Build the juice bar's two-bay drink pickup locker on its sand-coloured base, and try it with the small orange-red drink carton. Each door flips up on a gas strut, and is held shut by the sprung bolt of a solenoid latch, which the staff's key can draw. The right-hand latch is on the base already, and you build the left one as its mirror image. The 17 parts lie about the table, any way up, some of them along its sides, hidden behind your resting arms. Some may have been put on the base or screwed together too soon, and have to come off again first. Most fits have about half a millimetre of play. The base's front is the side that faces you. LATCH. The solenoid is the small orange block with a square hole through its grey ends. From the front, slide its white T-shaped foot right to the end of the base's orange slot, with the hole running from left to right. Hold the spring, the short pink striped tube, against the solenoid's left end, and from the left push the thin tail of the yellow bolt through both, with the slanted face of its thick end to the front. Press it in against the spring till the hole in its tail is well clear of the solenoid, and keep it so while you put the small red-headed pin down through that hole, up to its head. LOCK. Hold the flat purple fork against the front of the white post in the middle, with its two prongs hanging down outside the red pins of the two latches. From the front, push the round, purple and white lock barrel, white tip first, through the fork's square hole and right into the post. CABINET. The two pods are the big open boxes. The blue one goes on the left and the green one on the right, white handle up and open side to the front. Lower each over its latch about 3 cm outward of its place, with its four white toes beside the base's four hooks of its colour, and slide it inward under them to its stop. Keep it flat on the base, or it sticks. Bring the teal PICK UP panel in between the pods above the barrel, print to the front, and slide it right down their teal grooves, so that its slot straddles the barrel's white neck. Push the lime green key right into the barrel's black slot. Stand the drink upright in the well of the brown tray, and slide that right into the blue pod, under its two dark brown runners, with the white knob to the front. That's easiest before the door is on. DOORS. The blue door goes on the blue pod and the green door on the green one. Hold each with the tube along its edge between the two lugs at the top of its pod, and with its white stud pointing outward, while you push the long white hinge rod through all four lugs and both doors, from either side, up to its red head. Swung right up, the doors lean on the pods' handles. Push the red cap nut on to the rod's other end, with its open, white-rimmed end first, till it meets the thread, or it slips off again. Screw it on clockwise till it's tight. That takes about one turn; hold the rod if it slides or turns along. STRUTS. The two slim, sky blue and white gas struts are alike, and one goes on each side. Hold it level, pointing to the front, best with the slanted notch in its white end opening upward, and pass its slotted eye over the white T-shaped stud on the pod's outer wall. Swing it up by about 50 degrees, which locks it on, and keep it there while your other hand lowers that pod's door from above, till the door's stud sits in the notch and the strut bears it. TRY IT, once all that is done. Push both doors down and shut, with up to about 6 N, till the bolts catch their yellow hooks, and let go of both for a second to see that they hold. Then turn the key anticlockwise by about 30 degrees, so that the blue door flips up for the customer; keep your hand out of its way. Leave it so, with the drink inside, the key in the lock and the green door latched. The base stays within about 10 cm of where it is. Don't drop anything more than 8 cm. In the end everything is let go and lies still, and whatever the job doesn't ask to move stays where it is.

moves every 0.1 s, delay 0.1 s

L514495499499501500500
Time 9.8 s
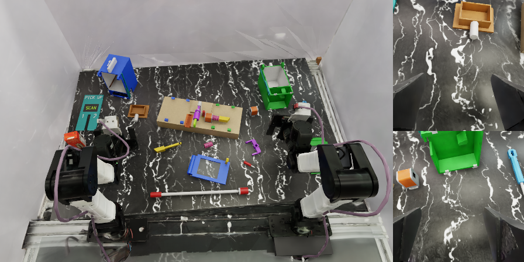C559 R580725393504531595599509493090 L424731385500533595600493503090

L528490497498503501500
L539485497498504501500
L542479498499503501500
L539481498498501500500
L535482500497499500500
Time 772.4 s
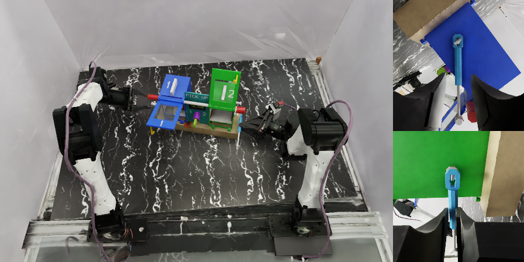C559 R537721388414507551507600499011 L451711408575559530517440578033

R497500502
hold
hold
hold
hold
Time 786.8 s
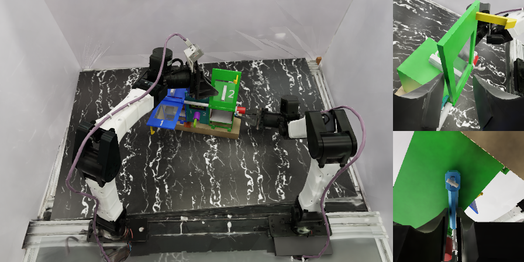C559 R534713393410527535484555418011 L514676394596519521527465410034

L496455492530497491500
L496456488533497493500
L496462486533498495500
L496477486531497500500
L496489487529496505500
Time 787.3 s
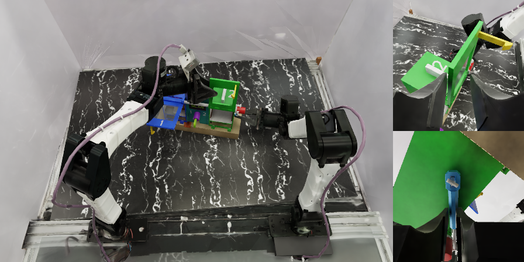C559 R534713393410527535484555418011 L513667387597507525525489404030

L496499489526495510500
L495505491525493513500
L493509491523492514500
L492514491522490515500
L492514493521489515500
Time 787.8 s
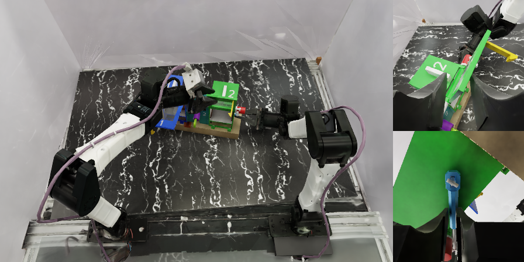C559 R534713393410526535484555418011 L513667379595511528526519405030

L492512495521489515500
L492510499520489513500
L491510502518490512500
L492509504516491511500
L493508506515492511500
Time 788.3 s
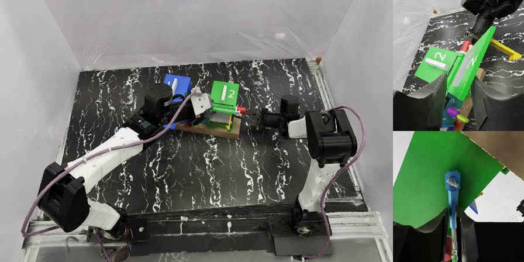C559 R534713393410526535484555418011 L512673373591520538526543414030

L494506506514493510500
L494505506513494509500
L494504506511495507500
L494503506510496507500
L495503506510496506500
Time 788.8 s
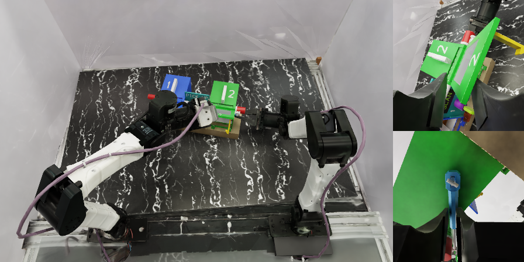C559 R534713393410526535484555418011 L511676372587524542524555420030

L496502505510497506500
L496503505509497506500
L496501505509497505500
L496501505509497505500
L497502504509497506500
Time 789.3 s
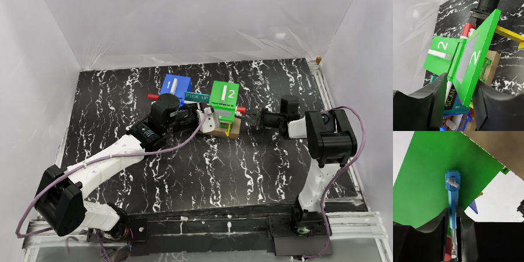C559 R534713393410526535484556418011 L511678372585527545520563424030

L497501504509497506500
L497501504509497506500
L497503505509497506500
L496503504508497506500
L496503504508498505500
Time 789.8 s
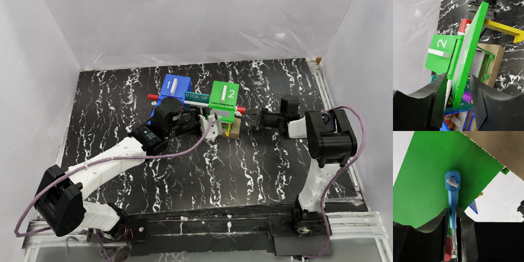C559 R534713393410526535484556418011 L511680372583530547514569430030

L497502504509498505500
L496501503509498505500
R500501500501500500490 L497498502510499504500
L497496501510500503500
R500501500502500500490 L497496500510500502500
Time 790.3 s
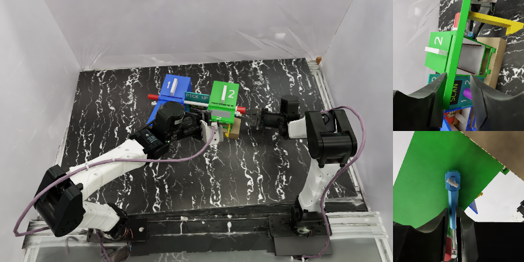C559 R534713393410526536484556419011 L510683371581533548508575435030

L498495500511500502500
L499494500511501502500
R500501500502499500490 L499493500511501501500
L499492500511501501500
R499501499 L499493499511501501500
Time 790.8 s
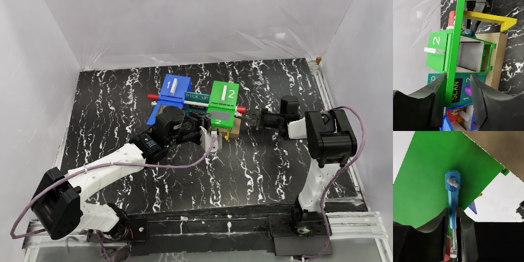C559 R534713393411526536484557419011 L509685369581533548503580440030

R499500499502499500490 L499492500511501501500
L499492500511501501500
R500501499502500500490 L499492501511500501500
L499493500511500501500
L499493501512500501500
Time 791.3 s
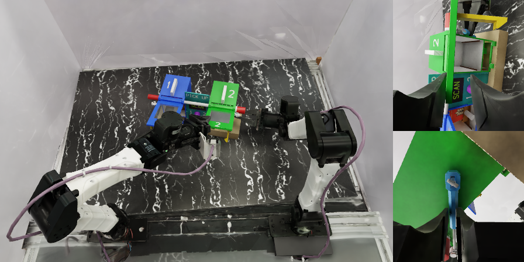C559 R534713393410526536484559420011 L509686366582533547497584446030

L499492501512500501500
L499491502512500501500
L499490502512500500500
L499490502512500500500
L499492502512500500500
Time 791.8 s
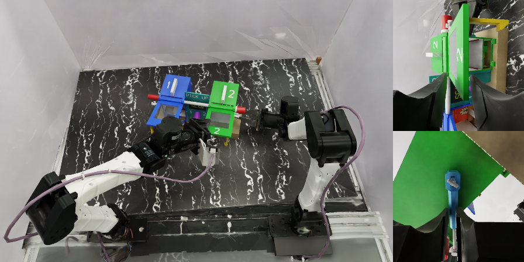C559 R534714393410525537484560421011 L509687364582533547491588454030

L499492501512500501500
L499492501512500501500
L499491501512500501500
L499491502512499501500
L499492502512499501500
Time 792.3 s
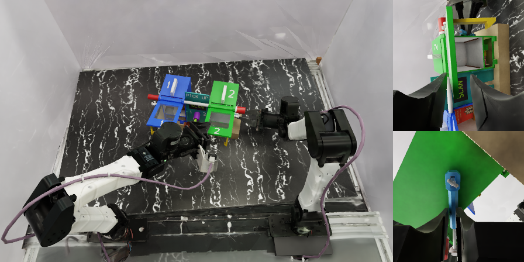C559 R534714393410525537484560421011 L508689362582532547486591462030

L499493502511499501500
L498493502511499501500
L498493502511499500500
L499493501512499500500
L499495501511499501500
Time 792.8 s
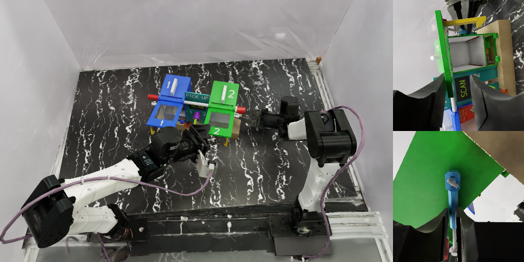C559 R534714393411525537484560421011 L508690361582531548481594471030

L499496500511499502500
L499497500510500502500
L499499499510500502500
L499500499510500503500
L499500499510500503500
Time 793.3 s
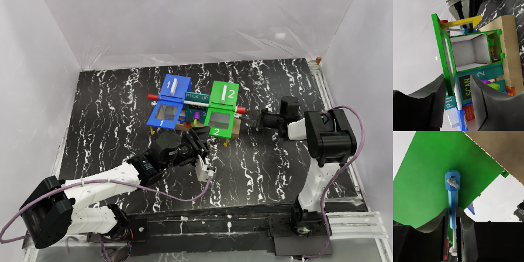C559 R534714393411525537485560422011 L508690360582530550478595480030

L499500498510500503500
L498500499509500503500
L499499500507499502500
L499498501505499500500
L499497502504499500500
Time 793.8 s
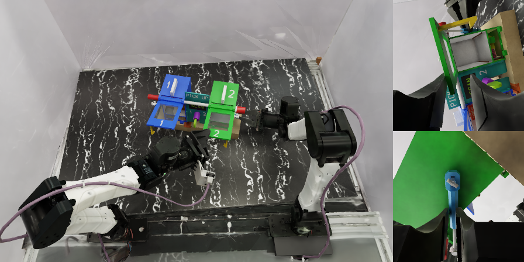C559 R534714392411525537485560422011 L507692358581529550473596488030

L499497502503499499500
L500497503
L500498502
L500498502
L500499502
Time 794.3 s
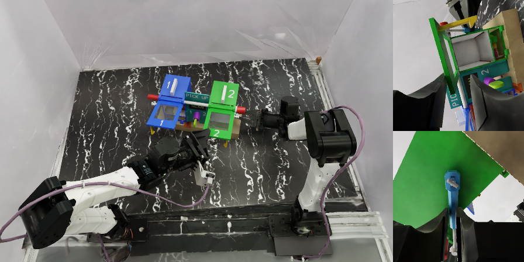C559 R534714392410525537485560422011 L507691358581528551473596490030

L500499502
L500500502
L500501501
L500502501
L500503501
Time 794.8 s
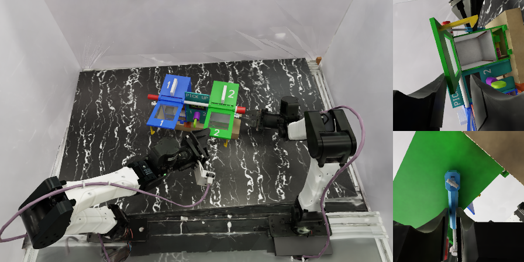C559 R534714392410525537484560421011 L507690358582526551474596491030

L500502501
R500500500500499500523 L500502501
R500500500500499500523 L500502501
R500499500501499499521 L500502501
R499495502505499499500
R499493503507499499500
R499492503508499499500
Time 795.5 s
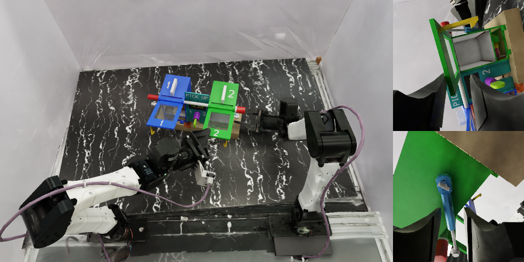C559 R534716392411528535484554417033 L507691358581527551474596491030

R500492503508499499500
R500492504508499499500
R500492504507500500500
R500493503505500500500
R500494503504500500500
